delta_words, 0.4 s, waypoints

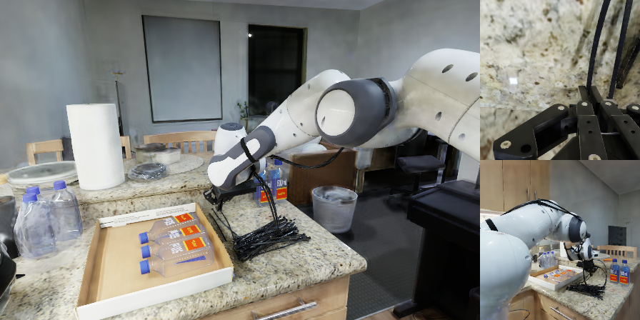R -83 413 905, -18 92 35, -89 1 -46, 6. Camera 438, 0 25 97, 100 1 0

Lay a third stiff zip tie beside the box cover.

R left 5 down 6 away 11 tipaway 1 ccw 1 tipleft 1 close 6
